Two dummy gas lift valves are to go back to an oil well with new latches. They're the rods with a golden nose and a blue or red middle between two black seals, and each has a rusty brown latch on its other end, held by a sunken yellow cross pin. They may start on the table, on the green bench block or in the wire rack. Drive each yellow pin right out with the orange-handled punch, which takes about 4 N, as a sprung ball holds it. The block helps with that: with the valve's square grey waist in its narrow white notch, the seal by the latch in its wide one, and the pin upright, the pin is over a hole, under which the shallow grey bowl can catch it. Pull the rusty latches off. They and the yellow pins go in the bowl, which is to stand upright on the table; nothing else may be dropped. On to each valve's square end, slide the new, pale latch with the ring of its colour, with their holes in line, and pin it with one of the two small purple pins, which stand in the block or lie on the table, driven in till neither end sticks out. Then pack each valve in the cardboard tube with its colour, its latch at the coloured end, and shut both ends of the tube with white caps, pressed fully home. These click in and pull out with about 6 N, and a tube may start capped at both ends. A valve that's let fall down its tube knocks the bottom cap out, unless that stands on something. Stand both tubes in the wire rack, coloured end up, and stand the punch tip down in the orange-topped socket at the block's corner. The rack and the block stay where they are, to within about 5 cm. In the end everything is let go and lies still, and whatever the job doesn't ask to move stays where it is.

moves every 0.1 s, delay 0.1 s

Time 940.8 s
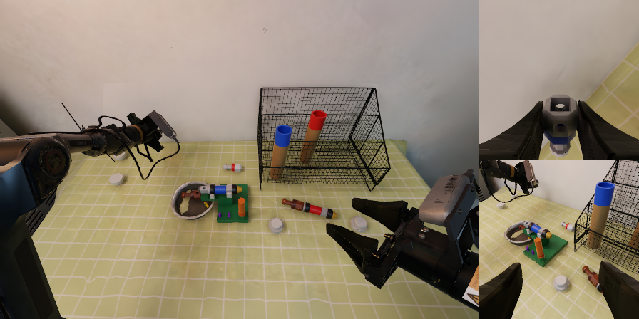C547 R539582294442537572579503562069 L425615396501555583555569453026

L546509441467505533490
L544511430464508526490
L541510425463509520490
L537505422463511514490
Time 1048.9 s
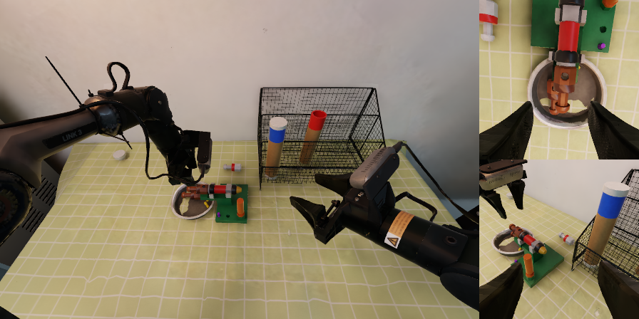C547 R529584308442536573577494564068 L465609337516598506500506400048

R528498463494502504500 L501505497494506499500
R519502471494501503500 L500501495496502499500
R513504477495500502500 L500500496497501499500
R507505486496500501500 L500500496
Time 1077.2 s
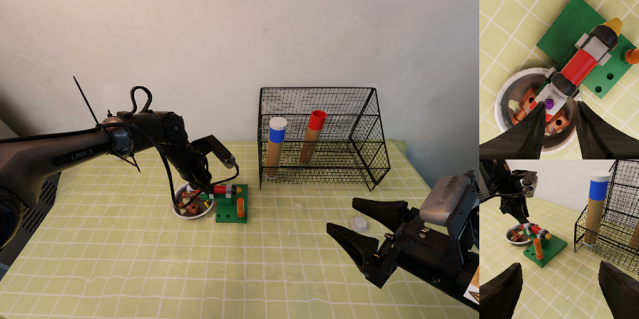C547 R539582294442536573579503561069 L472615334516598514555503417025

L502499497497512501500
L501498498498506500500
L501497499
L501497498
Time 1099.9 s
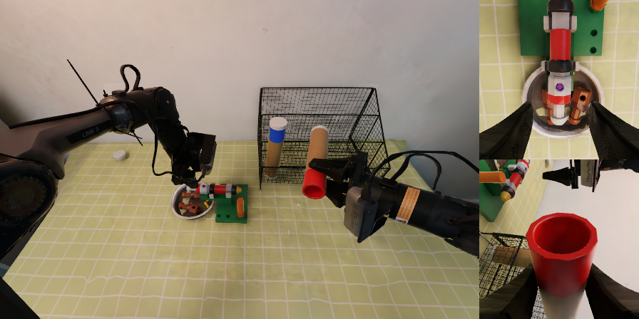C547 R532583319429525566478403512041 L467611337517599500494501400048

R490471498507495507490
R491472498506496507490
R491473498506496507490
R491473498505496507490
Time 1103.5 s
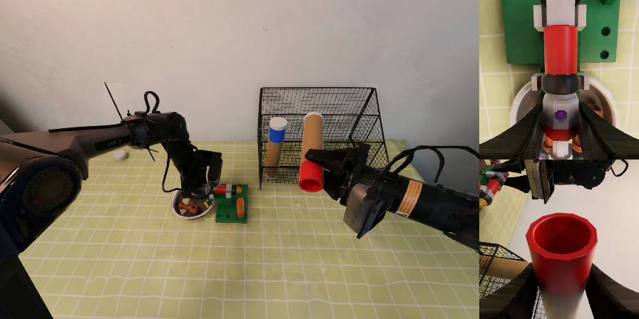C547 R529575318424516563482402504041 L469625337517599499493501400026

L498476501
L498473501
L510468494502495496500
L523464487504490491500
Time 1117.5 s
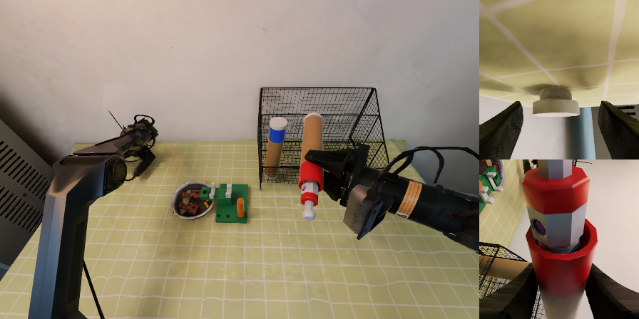C547 R529576318424516563482402504041 L383635386428564525467500406066

L497500507502503500484
L499498506502502500491
L500498504
L500498504
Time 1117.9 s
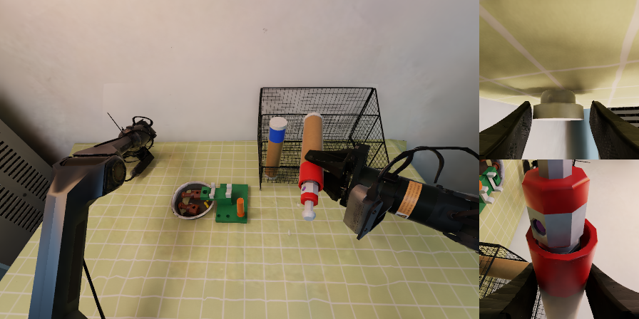C547 R529576318424516563482402504041 L382636387428564526466500406050

L500498504
L500498503501501500460
L500498503501501500460
L500499502500500500460
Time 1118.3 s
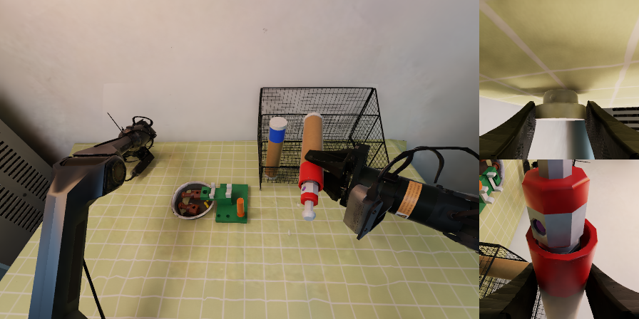C547 R529576318424516563482402504041 L382636388428564527465501406042

L499499501500500500460
L499499500500500500460
hold
hold
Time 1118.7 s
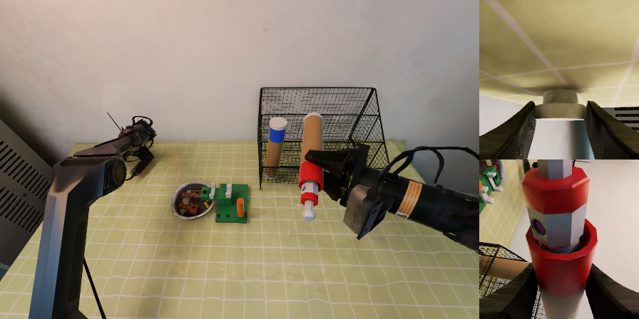C547 R529576318424516563482402504041 L382636389428564528465501406042

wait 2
L504488500501500499490
L508475501
L528477503507500493490
L546481506513499487490
L569485508520499480490
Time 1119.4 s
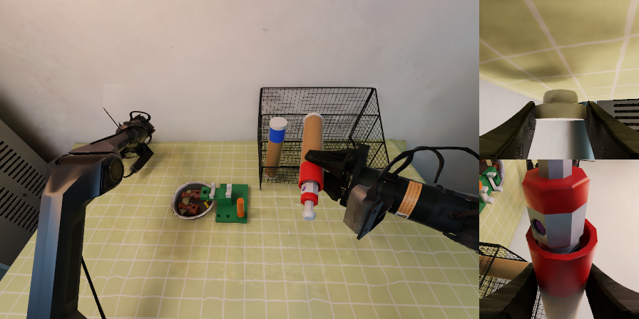C547 R529576318424516563482402504041 L384631388430565529466505406042

L584487509524499475490
L589481506526498471490
L589475503525496469490
L585469498524495468490
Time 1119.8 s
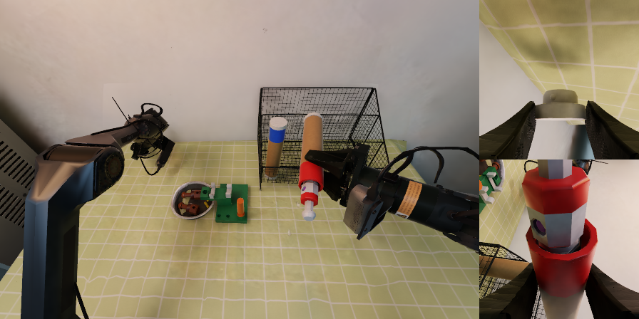C547 R529576318424516563482402504041 L409626390447573544473534410042

L583465495523495468490
L581461490522496467490
L580458487521496466490
L577455483519496464490
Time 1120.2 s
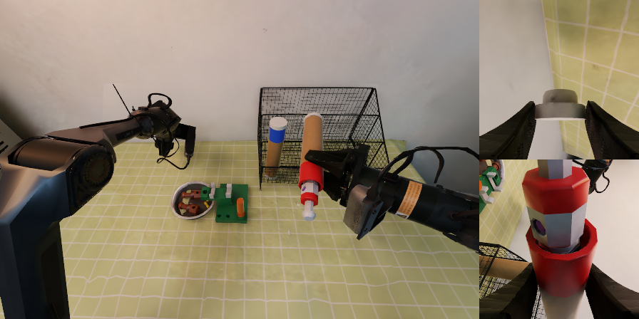C547 R529576318424516563482402504041 L435616387469574559493561421042

L575453480517496463490
L573451476516497462490
L571450472514498462490
L568448468513498461490
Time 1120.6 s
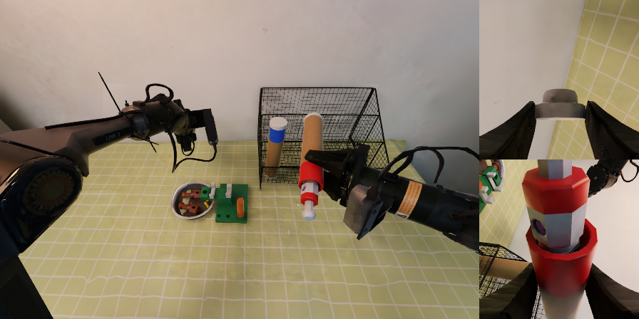C547 R529576318424516563482402504041 L458601380494569572522571433042

L565447465511499460490
L562446460509500458490
L560445457508501457490
L556445453505501455490
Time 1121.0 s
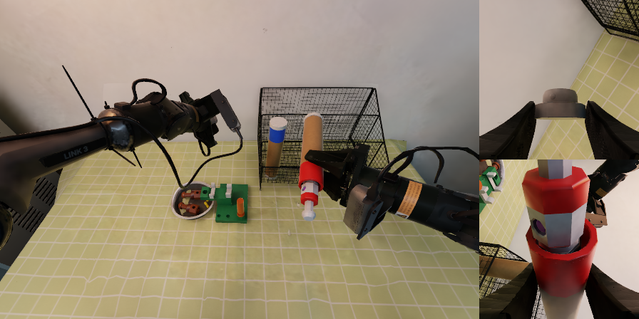C547 R529576318424516563482402504041 L478585368520558579551563441042

L554445449503502454490
L549446445501504453490
L546447442498505452490
L541449438495507450490
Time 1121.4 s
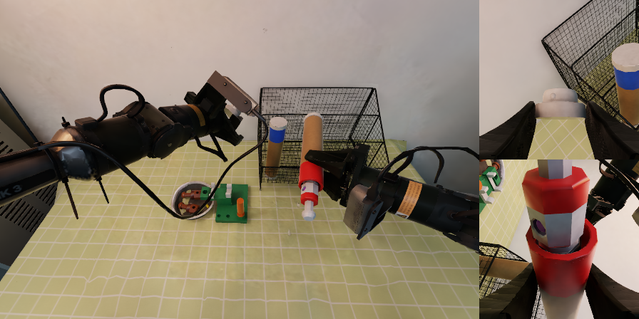C547 R529576318424516563482402504041 L495569351545541579573534441042

L538451435492508449490
L533457434487510448490
L528462435484511449490
L524471437479512451490
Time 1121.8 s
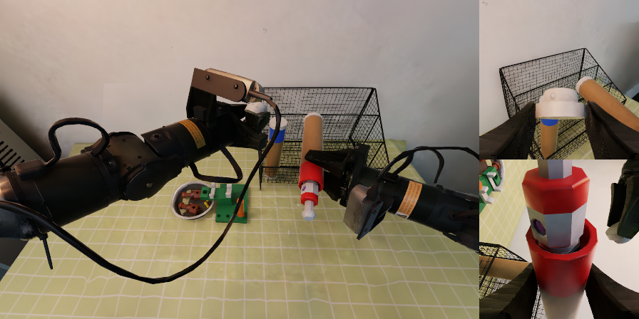C547 R529576318424516563482402504041 L507556330567519572574487434042

L521478439476513453490
L518489443472514455490
L516498446469514458490
L515512449464514462490
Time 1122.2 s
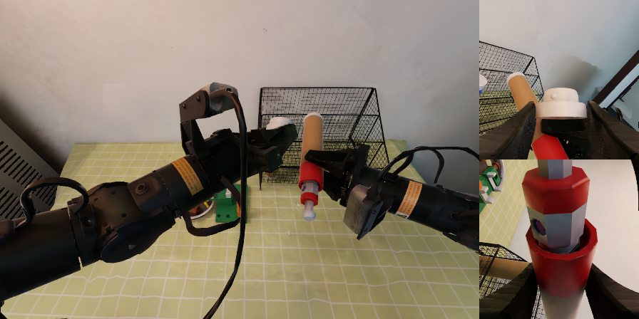C547 R529576318424516563482402504041 L515552309581502559547438437042

L515522452462514466490
L514534456460513472490
L514543459460512477490
L512544468466509485490
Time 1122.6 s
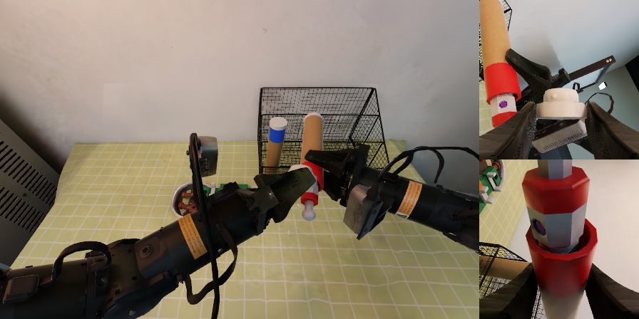C547 R529576318424516563482402504041 L520560292588496547513406468042

L509540475473506490490
L506527487482503493490
L504518495488501495490
L505508510494500497490
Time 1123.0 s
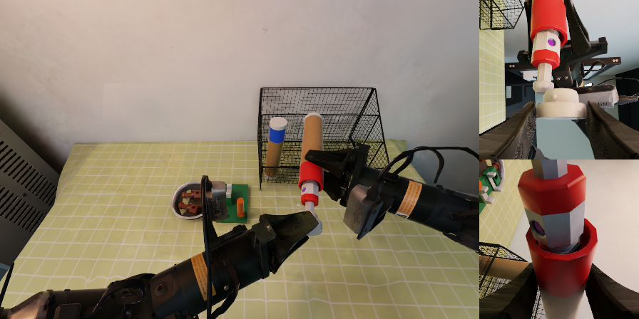C547 R529576318424516563482402504041 L522573285591501541503400496042

L507502519497500498490
L509498527
R498500499 L510497531
R498500499 L510497528
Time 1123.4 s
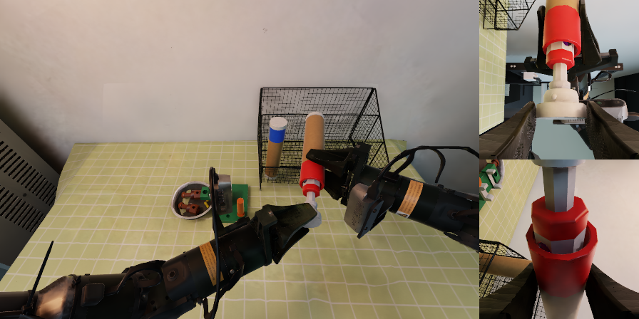C547 R529576318425516564482402504041 L524575291591502542502400500042

R498500499 L510497524
L507498515
L505498508
L503499503
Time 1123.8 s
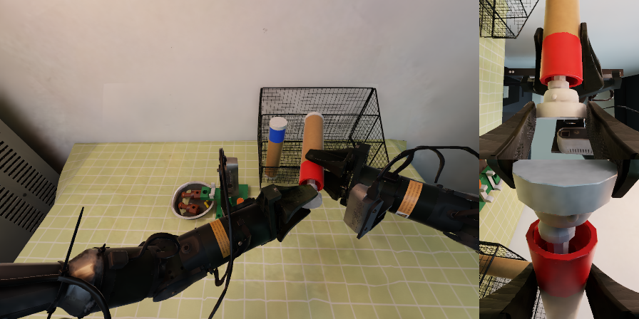C547 R529575318425516564482402504041 L526575297591502541501400501042

L503499502
L502499502
L502499502
L502498502
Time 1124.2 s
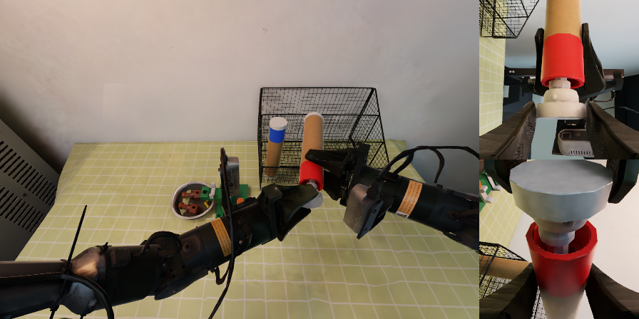C547 R529575318424516563482402504041 L526575298591502541501400501042

L501498501
hold
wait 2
L501499503
L503498506
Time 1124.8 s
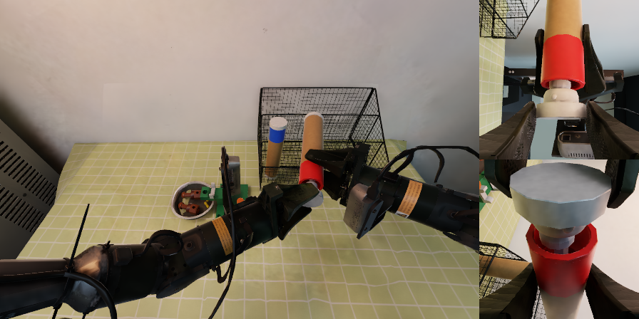C547 R529575318424516563482402504041 L527575298591502541501400501042

L503498508
L503499509
L502500506
L501500503
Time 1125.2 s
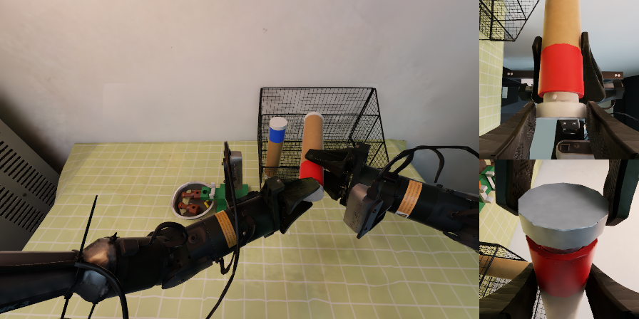C547 R529575318424516563482402504041 L528574301591501541501400501042

hold
hold
hold
L501499504
L502499507
